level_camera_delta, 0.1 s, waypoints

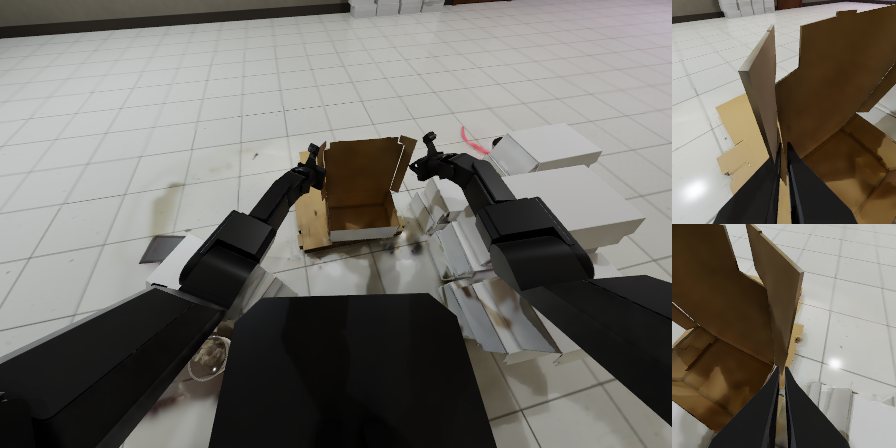R 280 499 522, -39 64 67, 86 -1 51, 6. L -53 513 516, 41 47 78, 88 1 -47, 7. Base. Camera 818, 0 87 49, 100 0 0

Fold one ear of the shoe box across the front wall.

R498500500500514501501 L506497498501484500499 B500500501
